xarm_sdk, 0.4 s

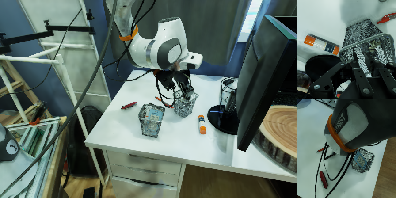R 640 202 112, 35 2 -94, -3 100 1, 22. Camera 308 -313 500, 23 79 -57, 96 -28 0
arm.set_servo_cartesian([639.7, 201.8, 111.8, 179.7, 20.2, -178.4])
arm.set_gripper_position(210)

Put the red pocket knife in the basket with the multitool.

arm.set_servo_cartesian([613.4, 220.2, 171.7, 179.8, 19.1, -178.3])
arm.set_gripper_position(471)
